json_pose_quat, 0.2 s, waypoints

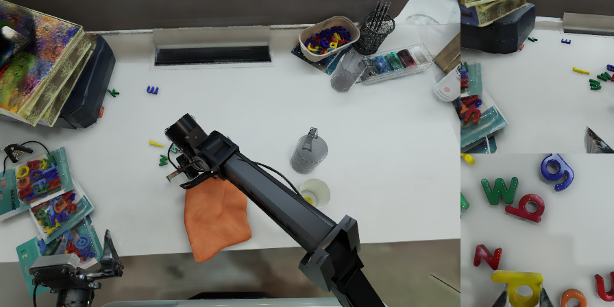R 425 80 53, 33 20 -92, 51 -86 -1, 21. L 241 306 117, 98 3 -20, 3 -100 3, 88. Camera 158 11 755, 37 -3 -93, -6 -100 0
{"right": {"position": [0.425, 0.080, 0.053], "rotation": [0.055, -0.945, -0.259, -0.190], "gripper": 0.021}, "left": {"position": [0.241, 0.306, 0.117], "rotation": [0.000, 0.775, 0.023, 0.632], "gripper": 0.088}}

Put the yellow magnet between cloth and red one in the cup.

{"right": {"position": [0.421, 0.069, 0.056], "rotation": [0.052, -0.946, -0.260, -0.185], "gripper": 0.016}}
